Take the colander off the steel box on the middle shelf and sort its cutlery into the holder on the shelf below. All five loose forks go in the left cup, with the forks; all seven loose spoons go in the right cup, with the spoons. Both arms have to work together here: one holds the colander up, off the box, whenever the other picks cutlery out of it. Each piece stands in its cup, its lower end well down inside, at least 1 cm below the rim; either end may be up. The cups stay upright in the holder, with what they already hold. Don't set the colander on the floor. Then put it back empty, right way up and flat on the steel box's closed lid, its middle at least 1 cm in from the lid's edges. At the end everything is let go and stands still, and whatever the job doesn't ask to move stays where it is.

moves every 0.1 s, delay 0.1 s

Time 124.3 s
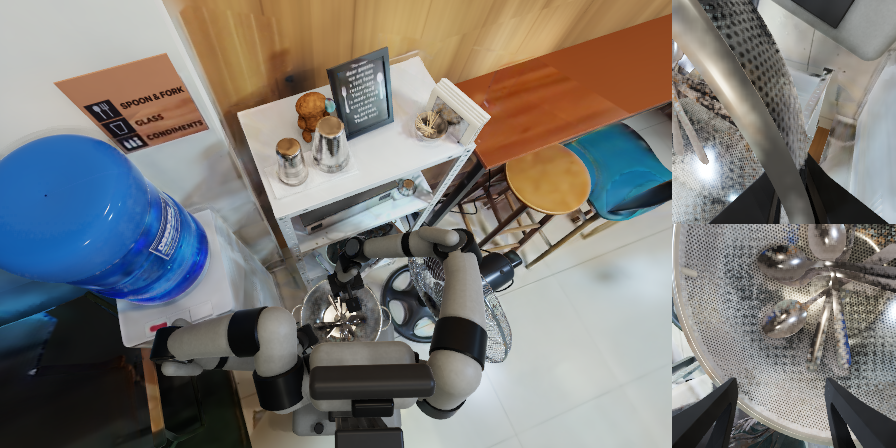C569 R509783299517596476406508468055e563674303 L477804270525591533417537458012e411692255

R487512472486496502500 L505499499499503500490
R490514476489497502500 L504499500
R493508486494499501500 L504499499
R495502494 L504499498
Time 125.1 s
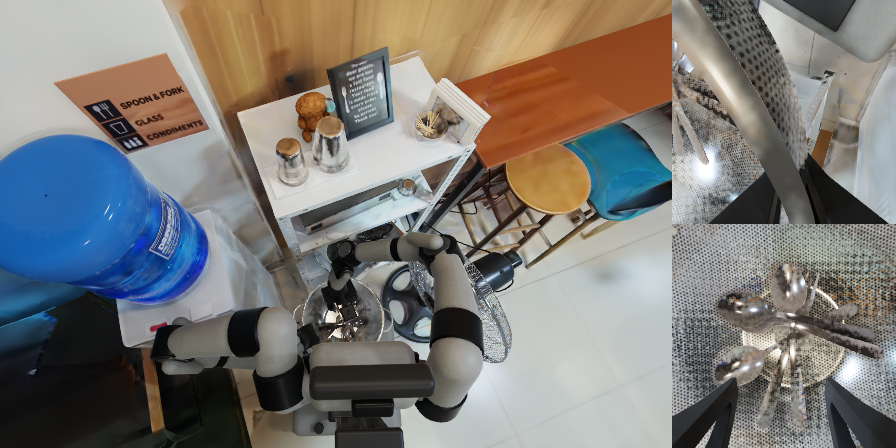C569 R505789288517590459407501463055e559684304 L478804270525592531416537460012e412692256

R498499500
hold
hold
hold
R496512502502498501471
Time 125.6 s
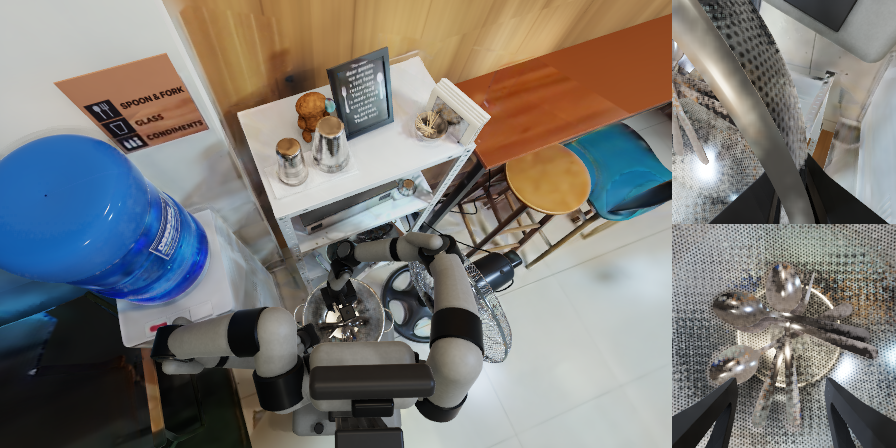C569 R504788288517590459407500463055e558685304 L479804270526591531416537460012e412692256

R492523505505496502471
R490532502505496503483
R489535500504496503500
R493531500503498501500
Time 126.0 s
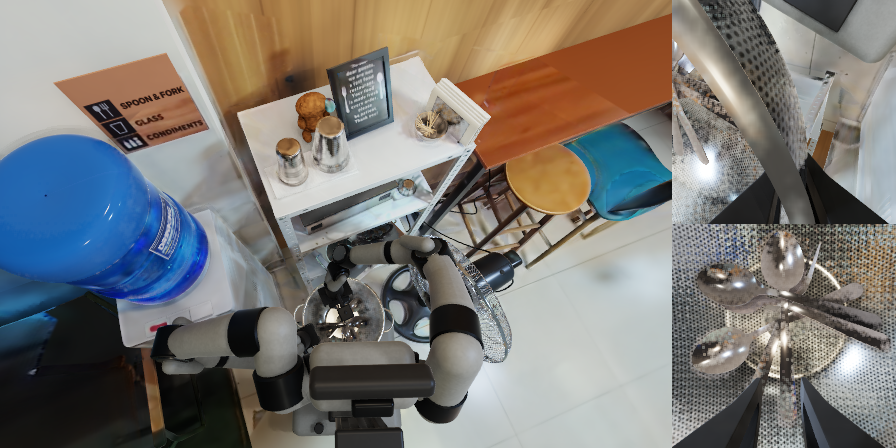C569 R502797291516592465409501459024e555690303 L479804270526592531416537460012e412692256

R496524497
R497512497
R500505498
R500502499
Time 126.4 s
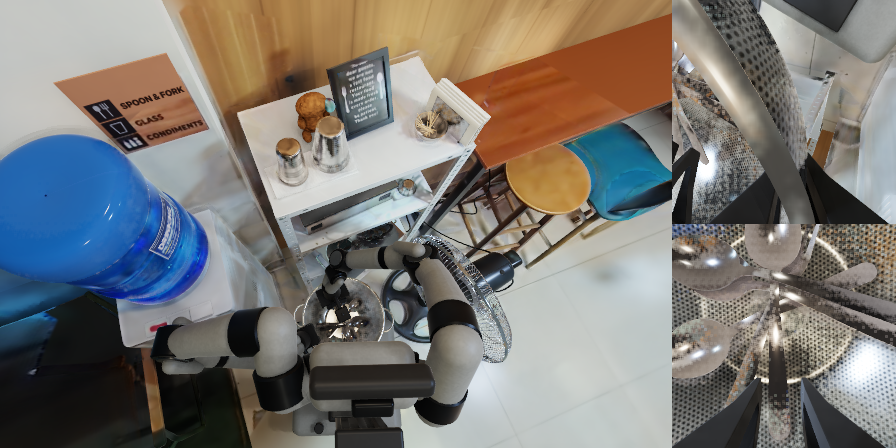C569 R500805291516593467409501459024e551696302 L479804270526592531416537460012e412692256

R500502499
R501502498
R501501498
R500501498
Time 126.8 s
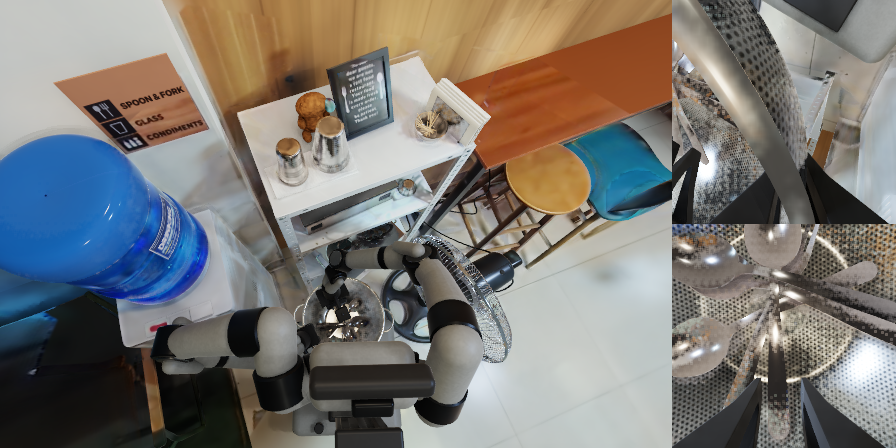C569 R500805291516593467409501458024e551696302 L479804270526592531416537460012e412692256

hold
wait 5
R503503497
R505505495
R503507495
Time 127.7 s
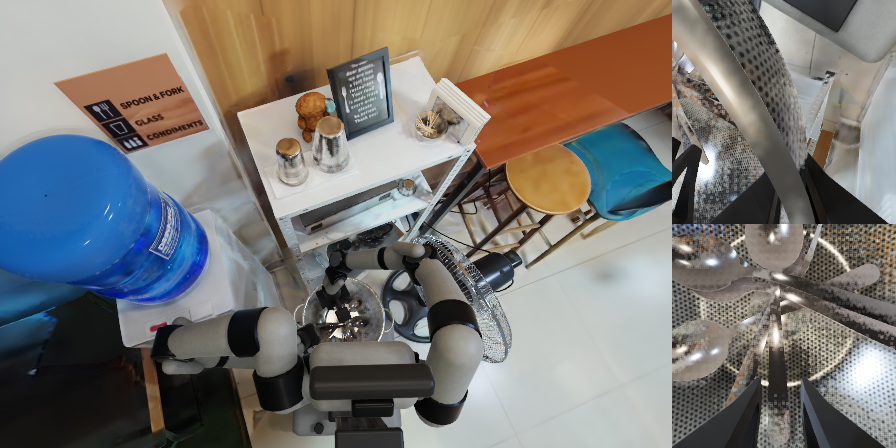C569 R500806290516593468410501457024e551697302 L479804270526591531416537460012e412692256

R500508498
R501508500
R502507502
R499504501
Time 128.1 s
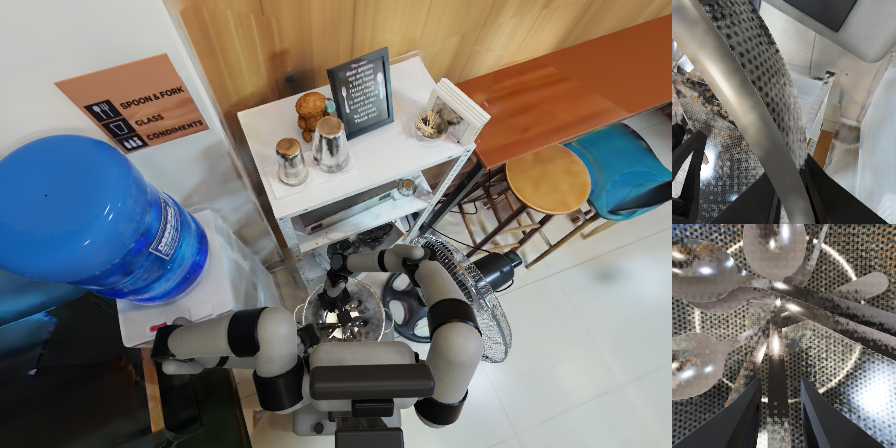C569 R501809289516593467409500458024e551698301 L479804270526592531416537460012e412692256

R499503501
R498501501500499501475
R499500501500499501475
R500500501500500500488
